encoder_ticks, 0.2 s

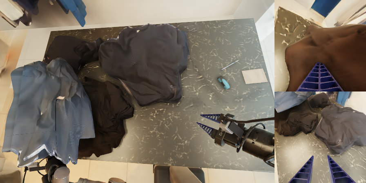R joints 22 -149 -40 -137 -144 -6 -109, 363 19 276, 42 75 -52, 87 -49 0, 35. L joints -11 33 83 -69 39 44 83, 211 855 76, 53 76 -37, 74 -19 65, 0. Camera 296 205 896, 29 13 -95, 4 -99 -13
2304,350,1589,494,404,1975,806,35,1928,2427,2993,1266,2489,2544,2994,0

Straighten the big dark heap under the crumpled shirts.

2304,350,1589,494,404,1975,806,37,1927,2429,2993,1269,2492,2546,2994,0
